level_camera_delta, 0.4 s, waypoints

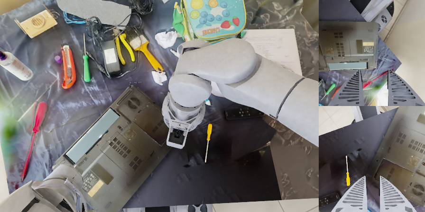R 87 672 132, 5 100 -7, -97 7 25, 35. L -200 571 -27, -27 96 10, -62 -10 -78, 70. Camera 781, 4 96 28, 100 -4 0

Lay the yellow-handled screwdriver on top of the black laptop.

R619550503525493502501 L500500500500500500502
